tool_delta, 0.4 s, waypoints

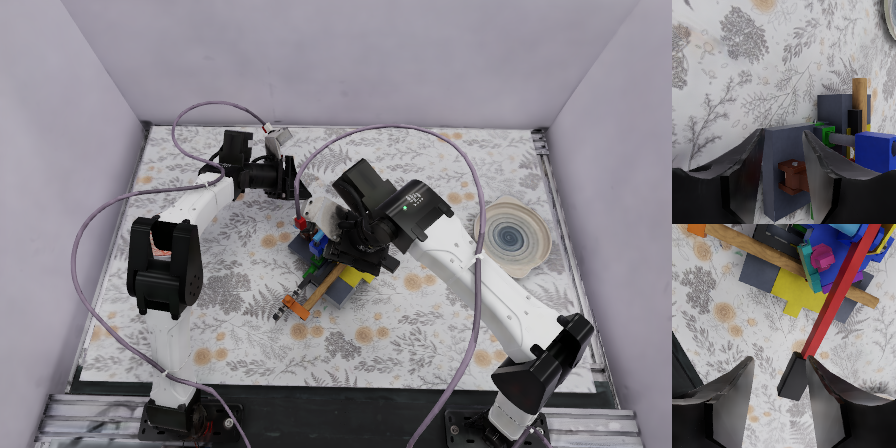R 44 686 286, -35 92 16, 25 -7 96, 42. L -81 822 506, 81 51 29, 58 -65 -49, 32. Camera 909, 0 89 46, 100 0 0

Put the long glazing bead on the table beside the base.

R544472530518499441499 L500500500500500500501
